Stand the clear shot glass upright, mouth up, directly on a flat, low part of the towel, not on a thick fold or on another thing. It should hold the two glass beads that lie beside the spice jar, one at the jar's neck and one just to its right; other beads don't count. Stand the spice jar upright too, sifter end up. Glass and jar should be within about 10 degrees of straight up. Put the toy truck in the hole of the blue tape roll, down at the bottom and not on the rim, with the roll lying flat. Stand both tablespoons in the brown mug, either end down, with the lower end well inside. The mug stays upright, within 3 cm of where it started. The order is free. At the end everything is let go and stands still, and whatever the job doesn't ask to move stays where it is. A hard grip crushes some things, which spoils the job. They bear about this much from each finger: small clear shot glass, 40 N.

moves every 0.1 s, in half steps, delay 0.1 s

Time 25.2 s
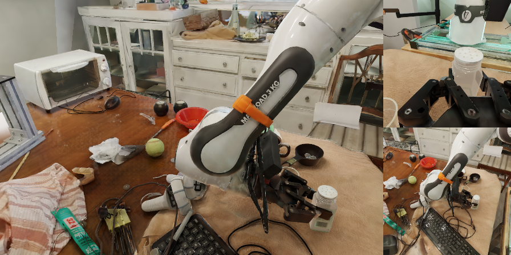C530 R574610346594527480480499402043e587504357

R504500500
R506500497
R506502497
R504502498
hold
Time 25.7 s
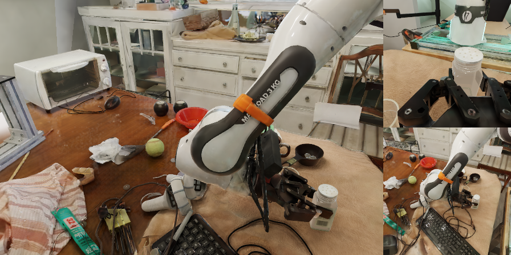C530 R574609346594527481480500402043e587504356

hold
hold
hold
hold
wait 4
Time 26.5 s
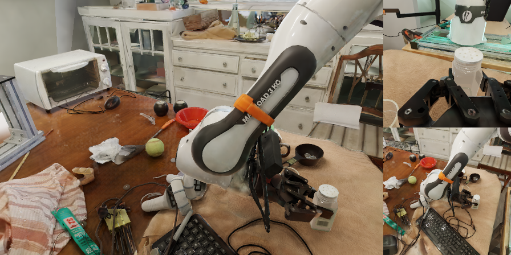C530 R574610346594527481480500402043e587504356

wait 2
R500512498
R500522498
R500528498
R498532498
R498530496
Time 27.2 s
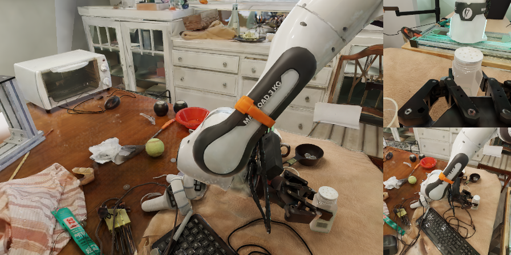C530 R574611346594528480480500402043e587504356

R496528496
R496522498
R494518499
R494514501
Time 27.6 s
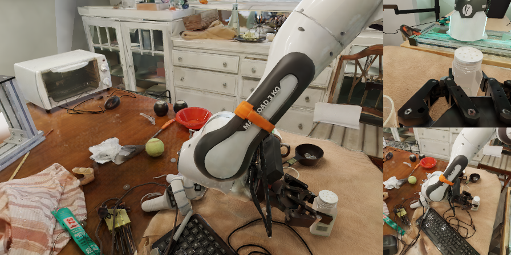C530 R575614346594528480480500402043e587505356

R494512501
R492512501
R492512501
R492512501500498498521
R492510501500498498521
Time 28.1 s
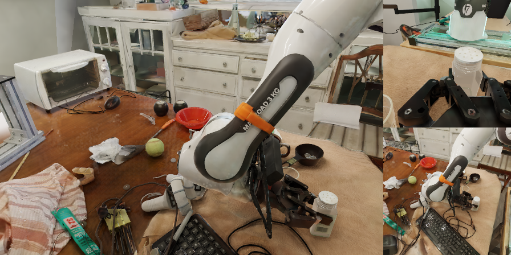C530 R575614346594528480480499402043e586506357

R494506503500500498521
R496500502500500498514
R498496502502500498505
R500494502
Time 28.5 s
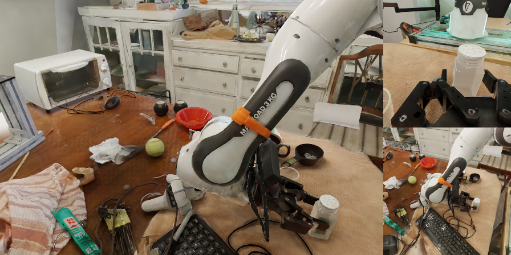C530 R574616346594528481480499402064e585508357

R502494500
R502496500
hold
hold
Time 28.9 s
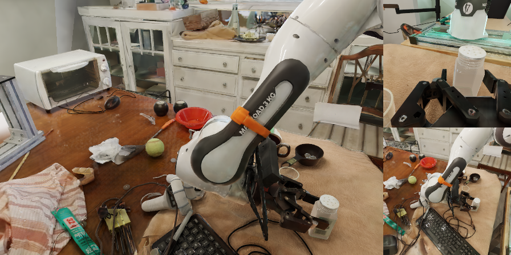C530 R574615346594527481480499402065e585508357

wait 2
R484488502
R466474506
R437458513505506506500
R411448518509510509500
R415462516522524520500
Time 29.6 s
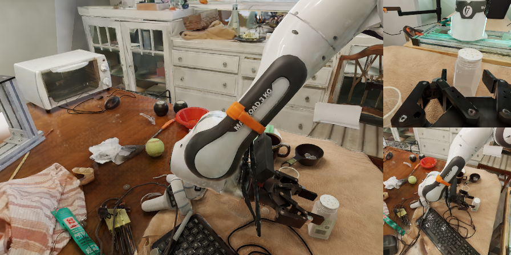C530 R569612348594528482481501402065e585507356

R429480512533536528500
R453500509540546536500
R469512510545550541500
R483516508547552543500
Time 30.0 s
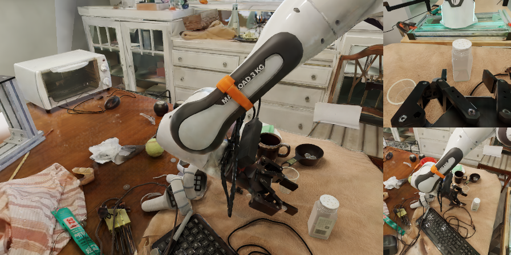C530 R557610351586543475466514407065e587503354

R494514505547552543500
R500512502549552543466
R502512500549550543466
R504512500549550545469
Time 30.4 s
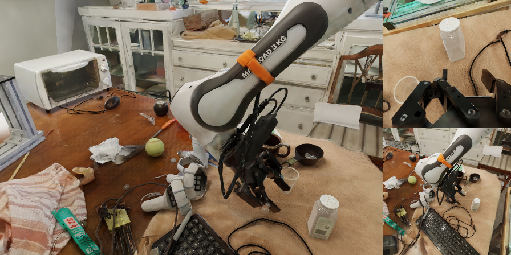C530 R552614354568567469441525423057e595492353

R506512499551550544478
R506510501551552544489
R508508503549552543500
R507508505549552543500
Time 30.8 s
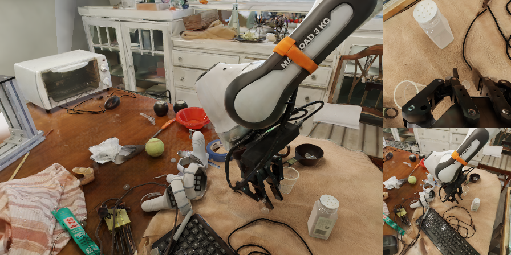C530 R548618356545586476420526446030e604480347

R507508505549552543500
R505510506549550543500
R505508506551548542500
R507506505546542537500
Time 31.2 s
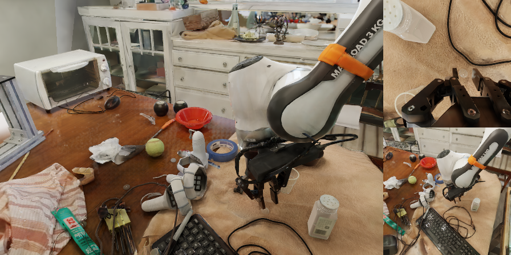C530 R545621358521597490405518474031e611473340

R506504503540538534500
R506500501531532529500
R504498504525528525500
R508496499516520518500
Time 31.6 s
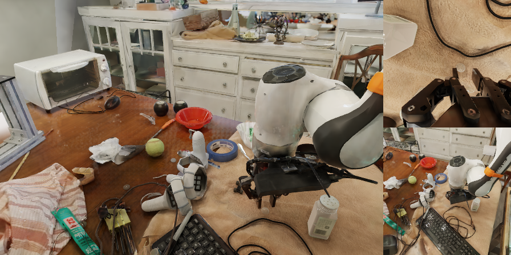C530 R544623360506599509400506494031e613470335

R508492497509512511500
R509490495503506508500
R507488495501504506500
R509490495
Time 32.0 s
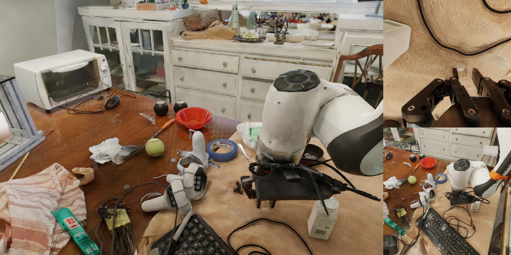C530 R543624360502599514400502500031e613470334

R511490495
R511492495
R508494497
R504496500
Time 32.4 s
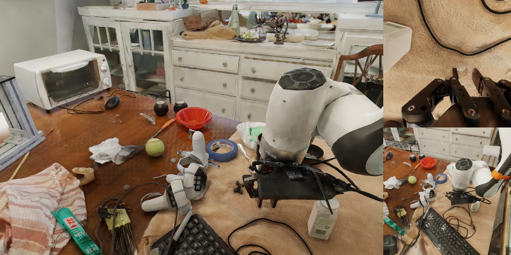C530 R544623360501599514400500501031e614470334

hold
hold
hold
R498504502
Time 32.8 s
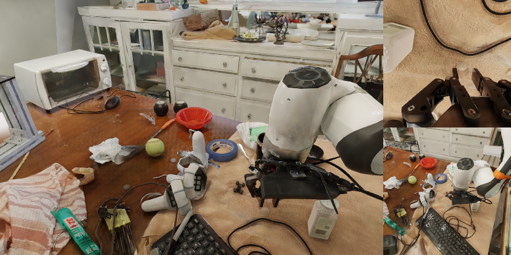C530 R545622360500599514400500501031e615469333

R498504502
R498504502
R498504502
R498504500
R498504500
R498504500
R496520500
R496536502
R496544502
R494548503
R492540503
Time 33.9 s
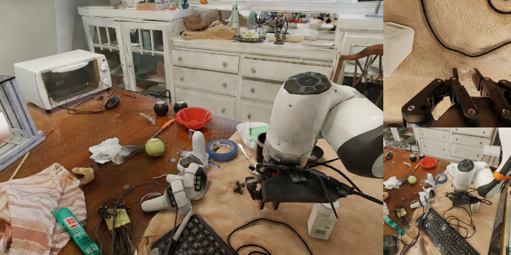C530 R546626360500599514400500501031e613470335

R488532501
R486520500
R490516503
R493514505
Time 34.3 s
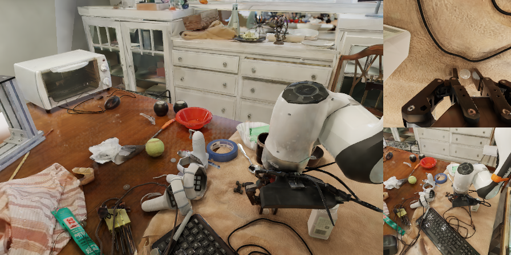C530 R545629360499599513400499501031e610472336

R495512507
R495512507
R495512507
R497512506502500498469
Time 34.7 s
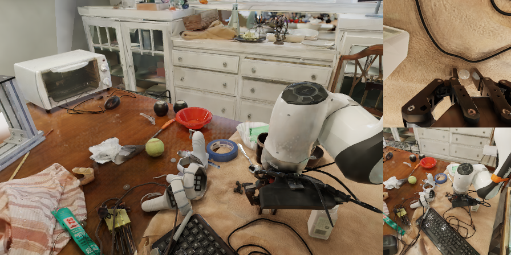C530 R545629359499599513400499501031e610472336

R497510506502500498469
R499510508502500498472
R499506508500500498482
R499504508500500498483
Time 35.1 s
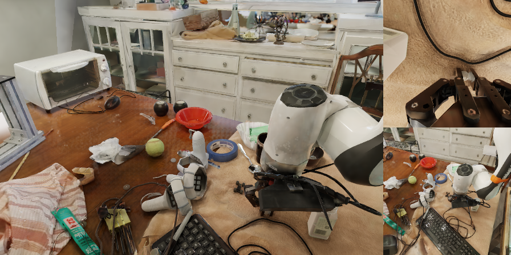C530 R545630359499599514400499501018e609473336

R499504508500500498483
R499504508
R499504508
R499504508
R499504508
R501484508
R501466510
R515434522498490498490
R530404535496482496490
R552380550492470497490
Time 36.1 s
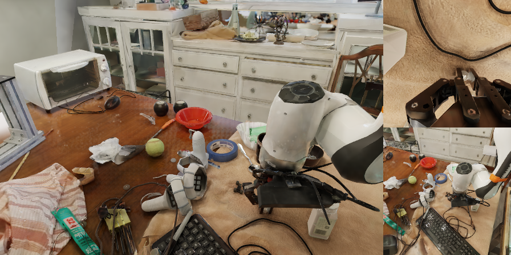C530 R544628361499599513400499500018e611472335

R575366556490462497490
R595370560487452495490
R607378558485444496490
R598428543485446496490
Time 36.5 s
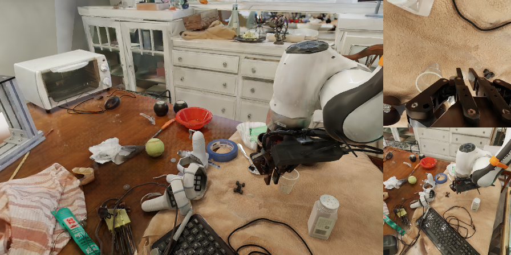C530 R551613373499600507401501483018e624466333

R584474529486448498490
R557514506490464497490
R535536488492476499490
R516528480494486499490
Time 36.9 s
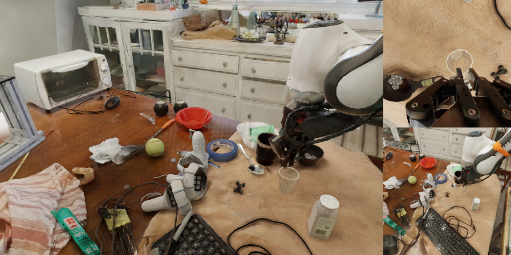C530 R562608381500600502407501463018e631463330

R504516481496492502490
R500504484496494502490
R498496486498496504490
R499492488
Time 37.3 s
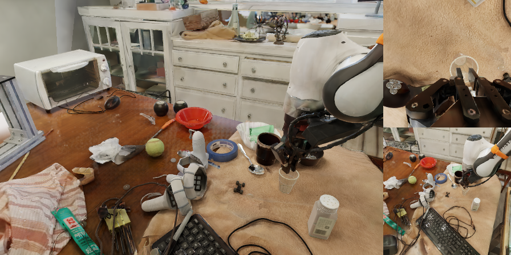C530 R563612380502600501408502460018e629464332

R499492488
R501492488
R503492488
R503492490
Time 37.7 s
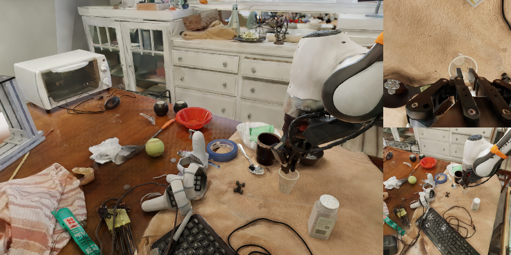C530 R563612380500600500409500459018e629464332

R503492492
R504492496
R502496500
hold
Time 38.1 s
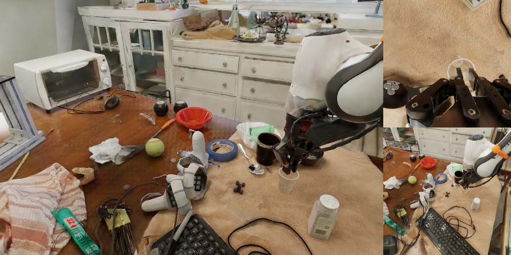C530 R563611378500600500409500458018e630464331

hold
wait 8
R500510502
R500516502
R500522504
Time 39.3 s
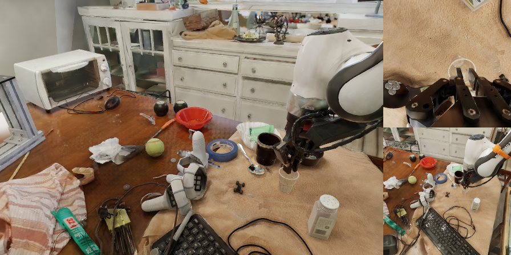C530 R563611378500600500409500458018e631464331

R498524504
R498520504
R498514504
R496506504
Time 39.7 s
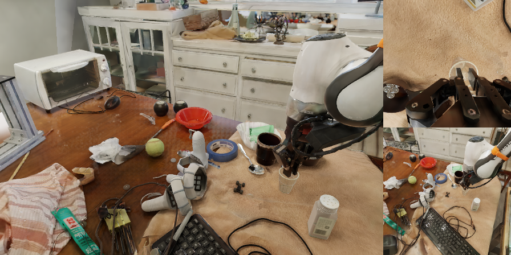C530 R564614378500600500409500459018e629464332

R496502504
R496500504
R496500504
R498500504500498500514
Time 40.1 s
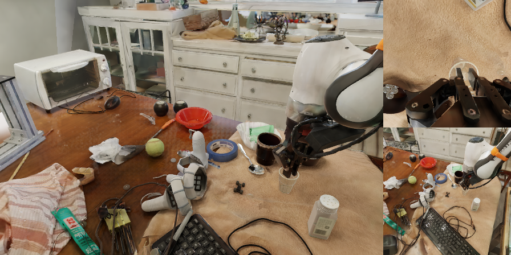C530 R563614378500600500409499459018e628464333

R498500504500498498506
R498502504500498498506
hold
hold
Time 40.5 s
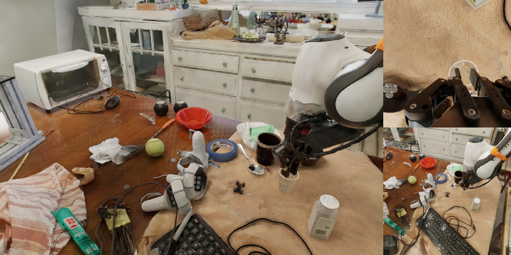C530 R563614379499600500409499458023e628464333

hold
hold
hold
R504498500
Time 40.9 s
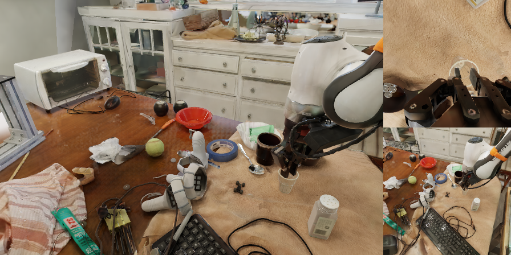C530 R563615379500600500409500458023e628465334

R504498500
R504498498
R502474498
R502452498
R469438491496486498500
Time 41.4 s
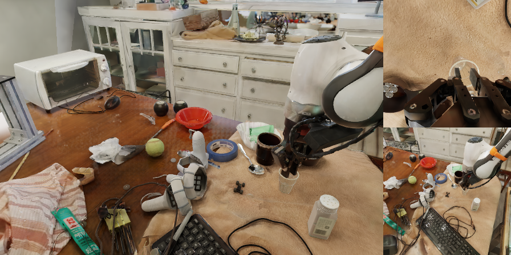C530 R563614379501600499409500458023e628465333

R436430485494470497500
R398470473489454495500
R371518462485446492500
R373566460483448492500
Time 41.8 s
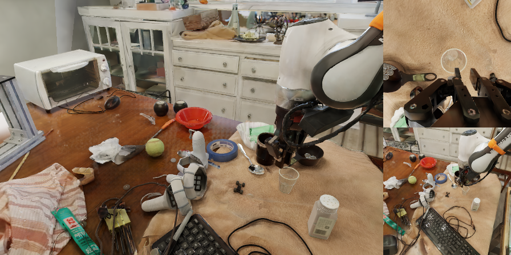C530 R556606379504600498417502444023e628465332

R381602465481454490500
R409606476485466492507
R430594484487476493507
R455560491492486497505
